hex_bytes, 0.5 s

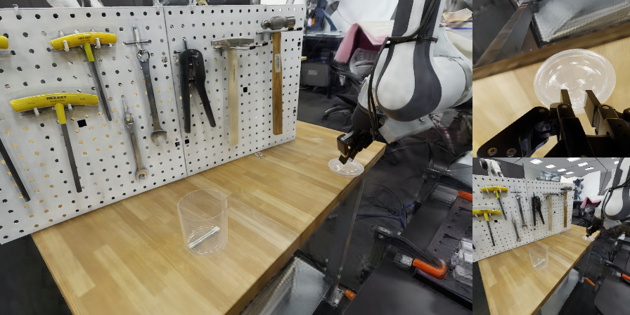R 294 357 628, -13 96 25, -89 0 -46, 20. Camera 395, -1 49 87, 100 3 0

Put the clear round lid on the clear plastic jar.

7F47EB8068087F9803FFF
